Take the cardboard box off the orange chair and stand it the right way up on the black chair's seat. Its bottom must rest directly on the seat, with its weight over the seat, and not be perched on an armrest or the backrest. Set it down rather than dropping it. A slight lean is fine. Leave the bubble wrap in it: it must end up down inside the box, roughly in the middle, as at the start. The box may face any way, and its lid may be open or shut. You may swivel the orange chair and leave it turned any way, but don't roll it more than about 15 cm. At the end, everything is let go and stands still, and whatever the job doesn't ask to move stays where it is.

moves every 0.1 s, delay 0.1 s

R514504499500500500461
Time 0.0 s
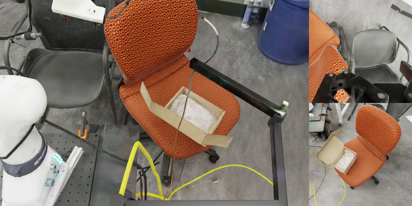C552 R436636435472593523404471502089e416533314

R529508499500501500461
R536510499500501500463
R546513499500501499473
R551514501500501498484
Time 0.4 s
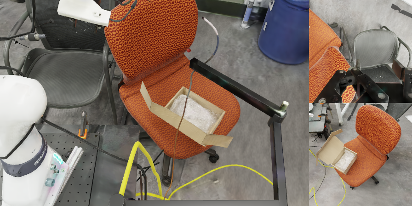C552 R443638433472593524405470504055e417532316

R554515501499502497494
R544512503
R545513503499502497500
R546514503499503497500
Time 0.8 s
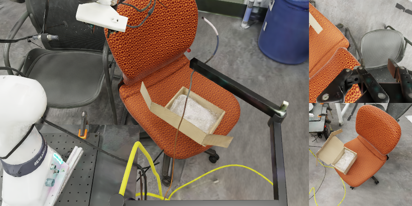C552 R455642432473594523404471506049e418531322

R551516502500504498500
R543514502500504498500
R545515501500504498500
R546516501499505497500
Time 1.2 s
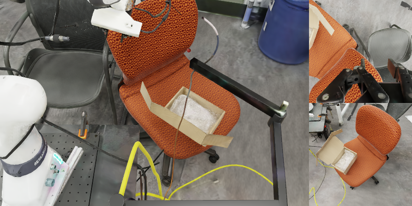C552 R466646431475594523405472511049e420531329

R550518501499506497500
R543515501499505497500
R544517500499505497500
R546519500499505496500
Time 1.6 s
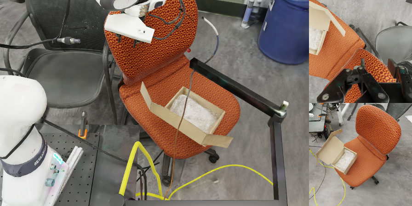C552 R476650430478595523405474517049e421530338

R551521499498506496500
R543518499498505496500
R545519498498505496500
R546521498498506496500
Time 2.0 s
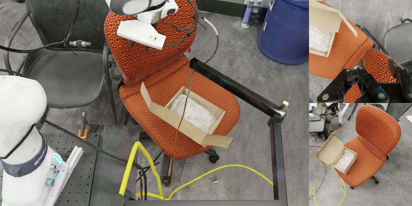C552 R487656429481596523406476524049e422531347

R551523497499506496500
R544519497499505497500
R545521497498505496500
R546522497498505496500
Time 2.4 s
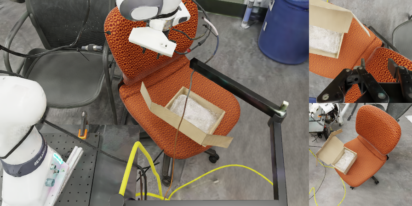C552 R497661427484596523407478531049e424534357

R549525496498506496500
R542521497498504496500
R543524497498504496500
R543525498498505497500
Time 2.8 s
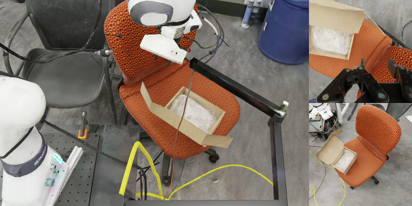C552 R508667425488597522409480537049e427538367

R546528498498506497500
R539524498498504497500
R540526498498504497500
R541528499499505497500
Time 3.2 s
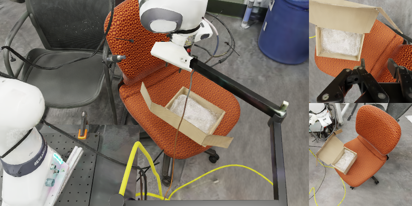C552 R517674422491598520411483543049e431544376

R544530499499506497500
R538525499500504497500
R539528498499504497500
R540530499500505497500
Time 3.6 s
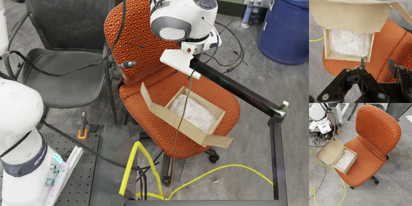C552 R526681420493598519414485549049e436550382

R543533498500506496500
R537528499500504496500
R537530498499503497500
R538532499500503497500
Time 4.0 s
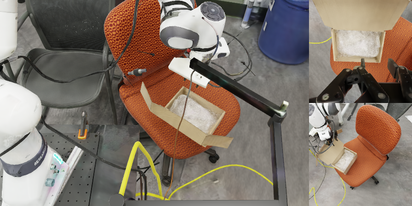C552 R535689418496598517417487554049e442558387

R541535500500504497500
R536530500501503497500
R536533499501502497500
R536535500501501497500
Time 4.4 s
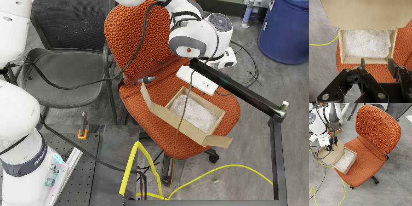C552 R543698416498599516419489558049e448566390

R538538500501501497500
R533532501501501497500
R533535501
R532537502502500498500
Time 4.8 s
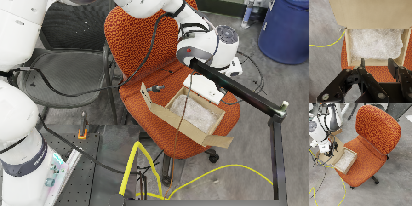C552 R550708414498599515420490559049e455575392

R532538503502499498500
R529535503502499498500
R526532504502499497500
R522527505503499497500
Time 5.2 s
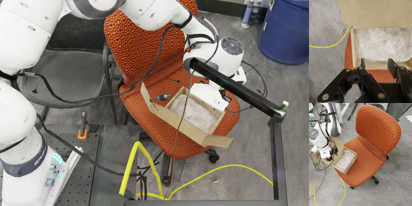C552 R555718413498599515420490560049e460583392

R520522507503499497500
R517518507503499498500
R516514506503499498500
R515512506503499498500
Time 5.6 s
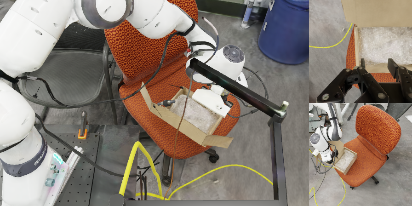C552 R557723413499599515420490559049e463589392

R514511505503499498500
R513511505503499498500
R513511505503499498500
R512509505503499498500
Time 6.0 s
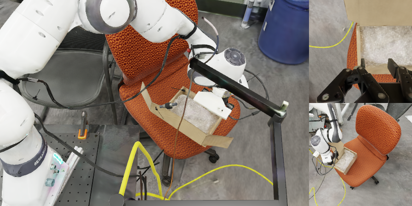C552 R559726413499599515420490559049e465592391

R511506505502499498500
R510503505502499498500
R509501506503500498500
R508500505503500498500
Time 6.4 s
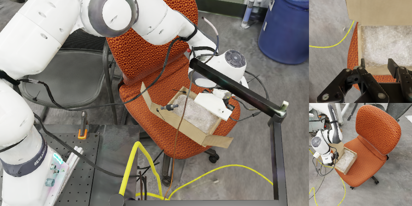C552 R560728413499599515420490559049e465594391

R508500504503500498500
R507501503
R505501502
R502501501
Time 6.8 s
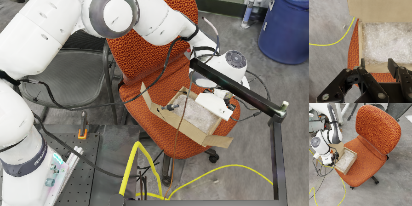C552 R561727414500599517420490559049e466594390

hold
hold
hold
hold
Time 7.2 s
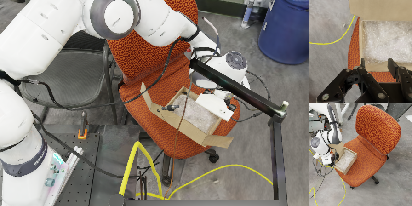C552 R562728415501598518420490558049e467595390

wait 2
R508510497
R517520495
R521534494
R521545494
R515539497
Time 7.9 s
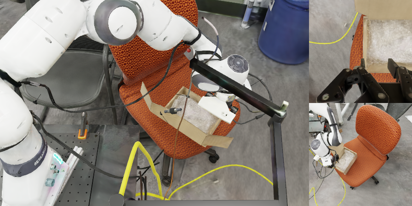C552 R565734413501598518419491558049e469601388

R510539500
R507537504
R505534506
R505532506
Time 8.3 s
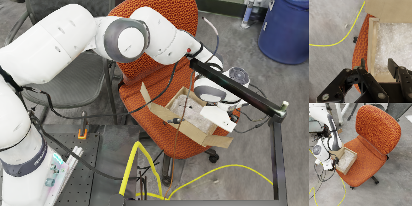C552 R567745412500598518418490557049e472611386

R505527505
R505521504
R505513503
R505506502
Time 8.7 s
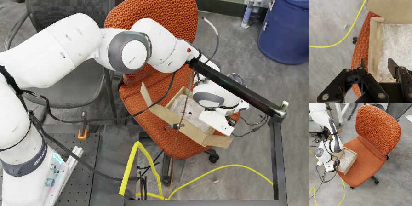C552 R567752413500598518418490557049e473618385

R504502502
R504500501
R503500501499502501460
R502501500499502501460
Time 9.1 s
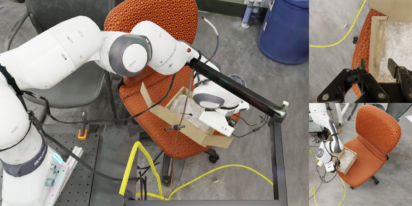C552 R568752414501598518419490557046e473619384

R500501500499501501460
R499502499498501501465
R499501499499500501475
R499500499499500501486
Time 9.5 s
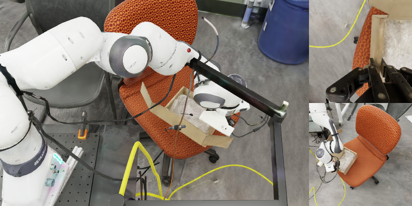C552 R568753414501598517420491559010e473620384

R499500499500500501491
R498500499500500501491
R498500499500499501491
R498499499
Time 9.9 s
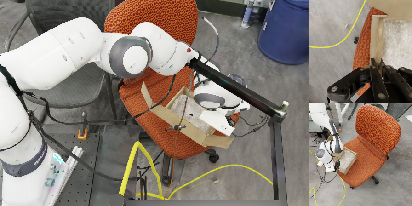C552 R568753414501599517420491559010e473620384

R498499500
hold
hold
R497487500
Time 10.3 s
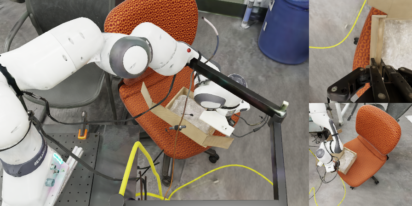C552 R568753413500599517420490559010e473619384

R496474500
R488455499500496500491
R479438497500494500491
R463427495499491500491
R463440494499493500491
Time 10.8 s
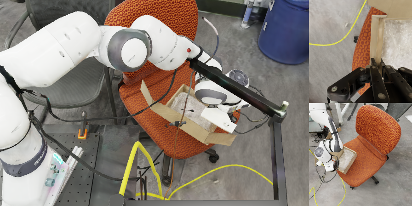C552 R568743414501598518417491555010e472611386

R452439491498492500491
R444443487497490499491
R438443484496489497491
R449454485497492497491
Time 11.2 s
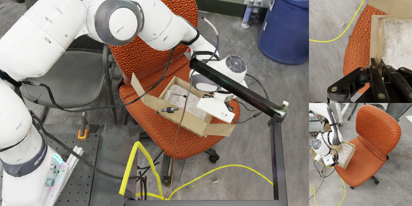C552 R558729414499599517413491548010e467594389

R462467486498495498491
R475478486498497498491
R486486485498498498491
R492490487498499497491
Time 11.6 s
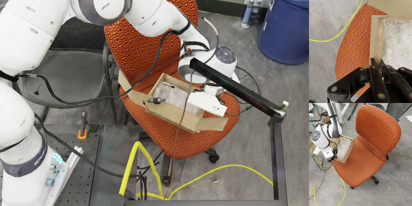C552 R549723414497599516411490544010e462583390

R495491490499499497491
R494492493
R494494495
R495497496
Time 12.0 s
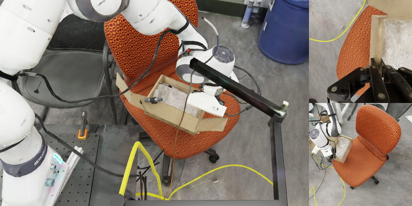C552 R549721411500599515410493543010e461581390

R497500498
hold
R502502501
R503502502
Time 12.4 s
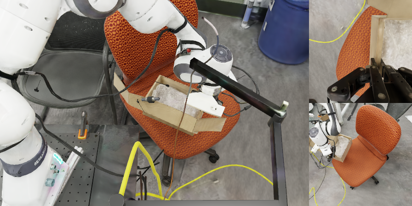C552 R547720411500599515410493543010e460579390

R503502502
R503502502
R503502501
R503502501
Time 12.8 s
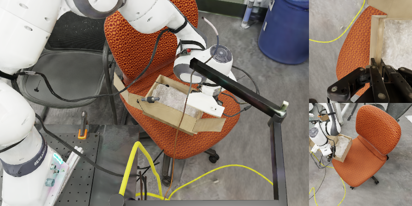C552 R548720411500599515410493543010e460579390

R503502501
R503502501
R503502501
R502502500
R502503500
R501503499
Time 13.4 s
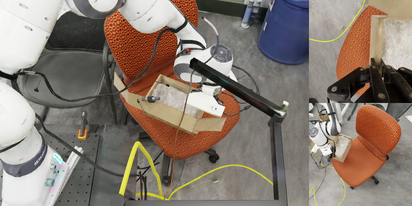C552 R548720411500599515410493543010e460579390

R501503499
hold
hold
hold
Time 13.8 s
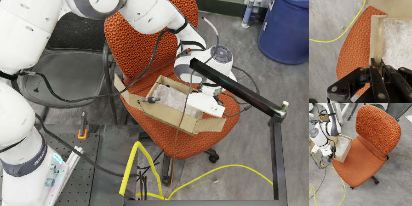C552 R548721411500599515410493543010e460579390

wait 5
R486493500500498500491
R474487498500496500491
R460481497499494500491
R449474497499493500491
R449472499500493500491
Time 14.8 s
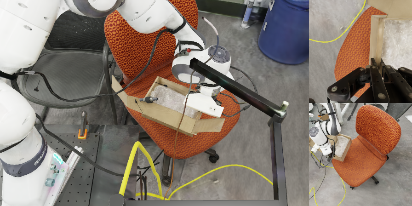C552 R543719410499599514408494540010e457576390

R446470499500493500491
R445469498499493499491
R442469497499493499491
R453475496499495499491
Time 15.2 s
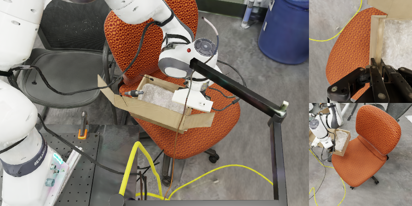C552 R532714411499599514406495534010e451568390

R451475496498495499491
R450476496498495499491
R446475497498494499491
R455478496498495499491
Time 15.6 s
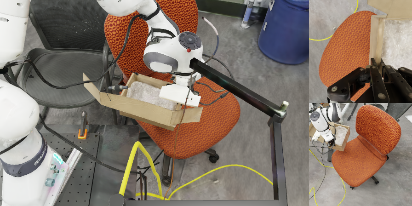C552 R520709412500599513405496531010e444560388

R453478497498496499491
R451479497498496499491
R447478498497497499491
R456481497497498499491
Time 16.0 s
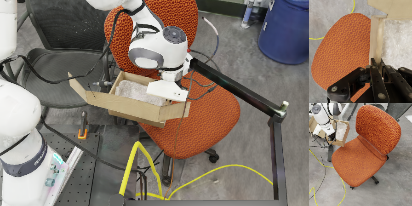C552 R509706414500599512404497527010e437554387

R454482499
R452483500498500498491
R447483500
R457485499
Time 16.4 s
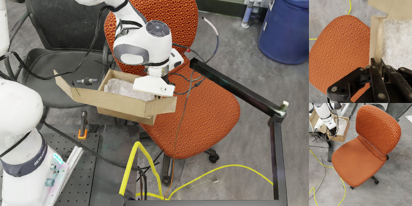C552 R498704415501599510403498526010e431550385

R454486501
R453487502499502499491
R449488503
R457489502
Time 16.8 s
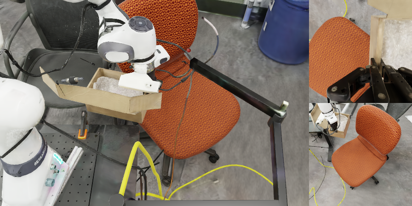C552 R487702417502600509404499527010e425547383

R455490504499502499491
R453492505
R449493507500503499491
R458493505
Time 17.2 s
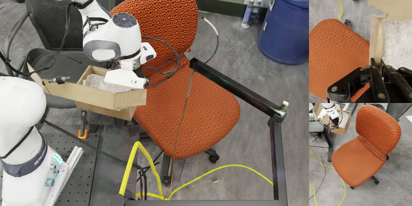C552 R475701420502600508404500528010e419544382

R457494506500504499491
R456495507500505500491
R451497510501506500491
R460496507501504499491
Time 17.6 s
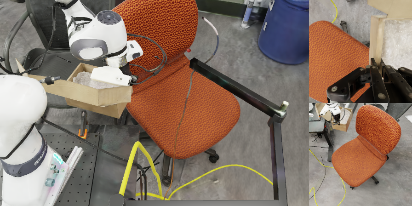C552 R464702424502600507405500532010e415544382

R459498509501505499491
R458499510501507499491
R454501513501508499491
R463501509501506499491
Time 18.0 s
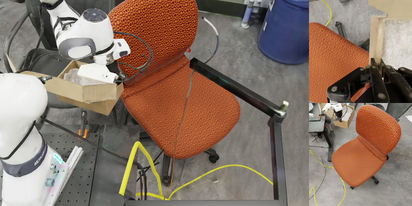C552 R453703428502600508407499536010e410544382

R463504510500507499491
R464507512500508499491
R461510515500509499491
R470509513500507498491
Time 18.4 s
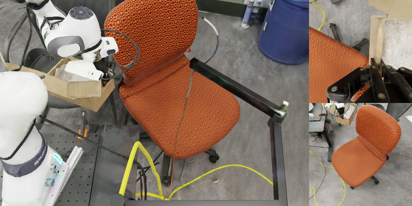C552 R442704432502600508409498542010e405544383

R470512517499508498491
R470514520499510498491
R466517524499511498491
R474514519499508498491
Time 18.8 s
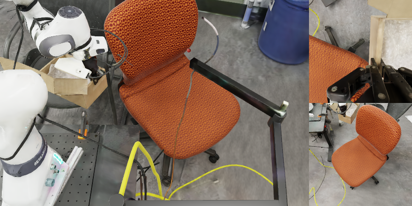C552 R432706438502600508413498549010e399547386

R474516521499509498491
R475518523499510498491
R472519528499512498491
R478516522499509498491
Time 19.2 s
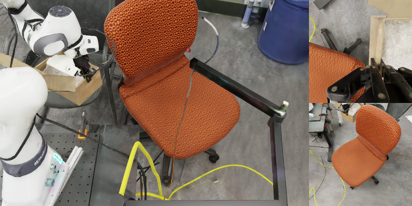C552 R424710445504600508417499556010e393551390

R477518523499509499491
R477519525499510499491
R475521530499512499491
R481517524499510499491
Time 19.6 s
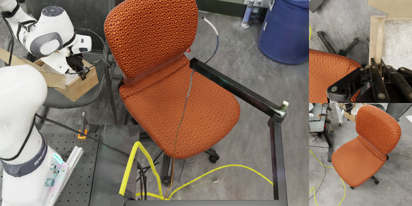C552 R416715453505599509423498564010e386557393

R481518526499510499491
R481520527498510498491
R478522532498512498491
R483518525498509498491
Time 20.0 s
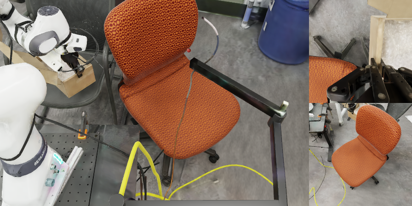C552 R410719461506599508430498572010e379564396

R483520527499509498491
R483522529499510498491
R482523534499512498491
R487518527499510497491
